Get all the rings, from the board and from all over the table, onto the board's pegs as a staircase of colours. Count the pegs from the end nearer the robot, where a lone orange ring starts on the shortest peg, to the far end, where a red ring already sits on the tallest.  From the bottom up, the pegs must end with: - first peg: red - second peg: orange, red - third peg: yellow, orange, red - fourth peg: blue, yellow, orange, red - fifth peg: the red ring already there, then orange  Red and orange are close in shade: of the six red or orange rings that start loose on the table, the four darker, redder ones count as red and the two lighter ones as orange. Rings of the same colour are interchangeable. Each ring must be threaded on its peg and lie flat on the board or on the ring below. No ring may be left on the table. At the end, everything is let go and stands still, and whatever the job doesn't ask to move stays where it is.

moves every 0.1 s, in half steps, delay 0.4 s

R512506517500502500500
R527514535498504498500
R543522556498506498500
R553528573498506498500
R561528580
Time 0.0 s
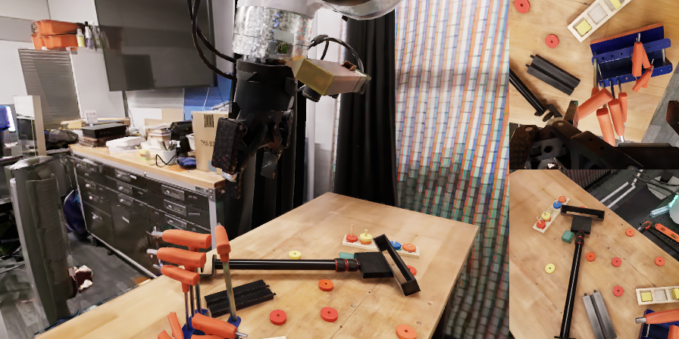C515 R499536350487598513447504415080e619466294

R560528582500504500500
R560528582502504500500
R561528580502504498500
R546520561
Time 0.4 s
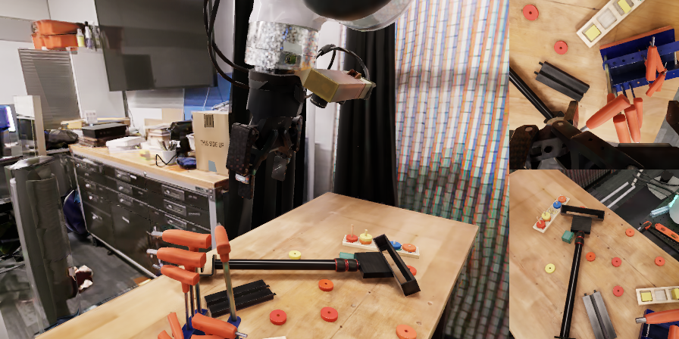C515 R503539355488599512445503417080e619466294

R546520561504502500500
R548522565504502500500
R555528576502504498500
R546522563
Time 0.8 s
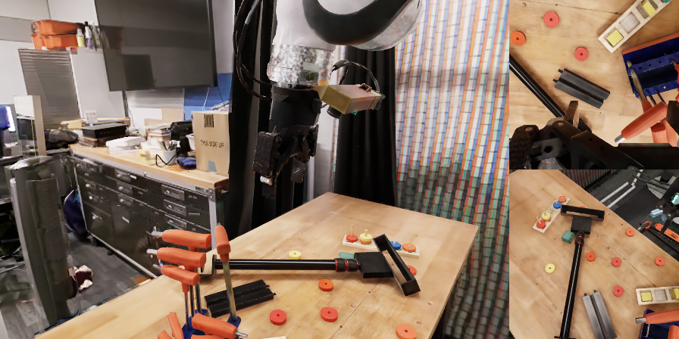C515 R512543367490599510442502419080e619465295

R544524565
R546524569502502498500
R551528577502504498500
R542524564
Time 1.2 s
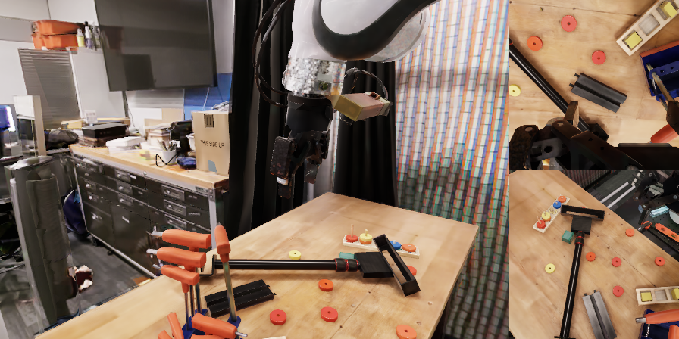C515 R520547377491599510439502420080e619465296

R544524567502504498500
R546526569500504498500
R553528577
R542522564502502498500
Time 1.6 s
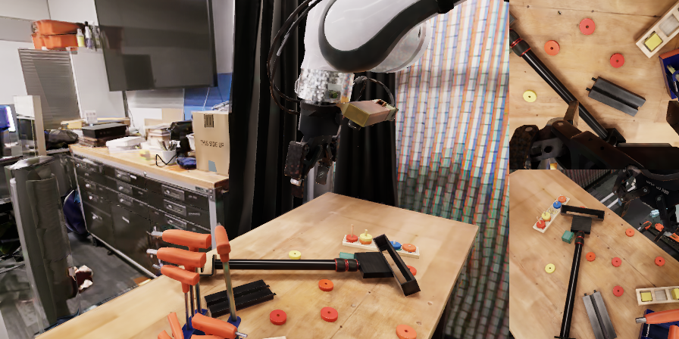C515 R527550386492599509437502422080e618465298

R544522569502504498500
R543522571502504498500
R550522581500504498500
R539516570
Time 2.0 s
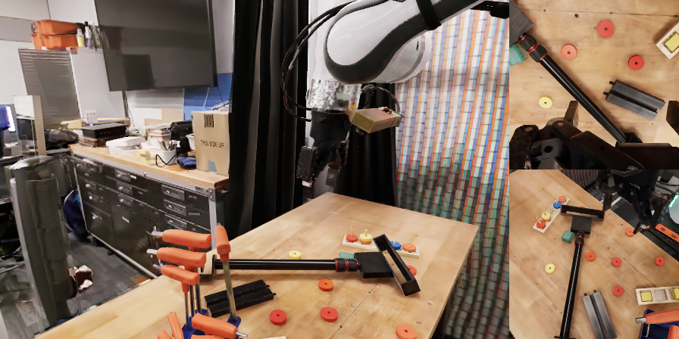C515 R534554395493599508435501424080e616464301

R541518574500504498500
R541520578500504496500
R548522585500504496500
R539518572
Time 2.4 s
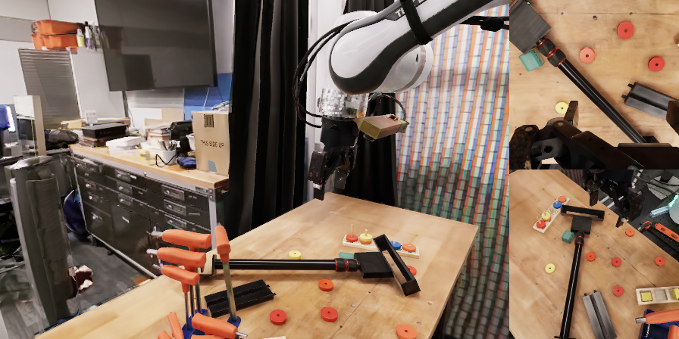C515 R541558403494600507433501426080e614464304

R541518574500502496500
R543520578500504498500
R548522585500504498500
R539518572
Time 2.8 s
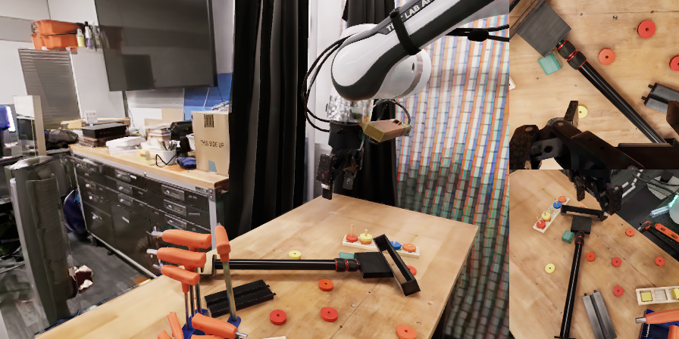C515 R546561411495600506430500428080e612464309

R539520574500504498500
R539522576500504500500
R544524585498506500500
R535520572
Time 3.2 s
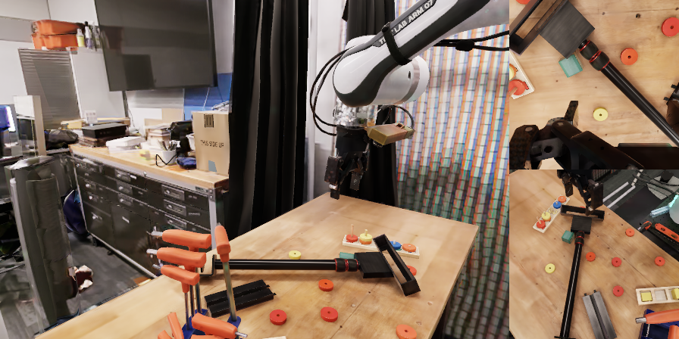C515 R554565421496600505428501430080e609464315

R537522574
R539524576498504500500
R544526585
R535520572
